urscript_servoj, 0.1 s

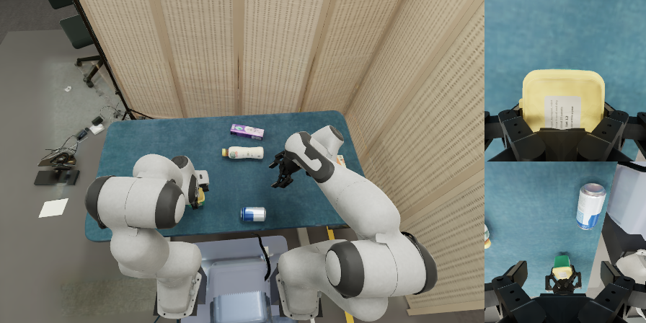R joints 14 -29 -13 -155 33 120 27, 351 -131 262, -5 56 -82, -100 -4 3, 85. L joints 0 -4 -8 -167 -13 163 36, 337 211 60, 1 -5 -100, -97 -24 1, 66. Camera -190 4 1239, 53 -1 -85, 1 -100 2
servoj([0.2411, -0.5040, -0.2245, -2.7054, 0.5772, 2.0989, 0.4703]) # right
rq_move(0) # right
servoj([0.0054, -0.0735, -0.1399, -2.9193, -0.2229, 2.8528, 0.6270]) # left
rq_move(57) # left

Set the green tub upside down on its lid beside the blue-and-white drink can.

servoj([0.3181, -0.3988, -0.3086, -2.7003, 0.7727, 2.1088, 0.2927]) # right
servoj([-0.1017, -0.2470, 0.0353, -2.9285, -0.6115, 2.6659, 1.0736]) # left
rq_move(177) # left
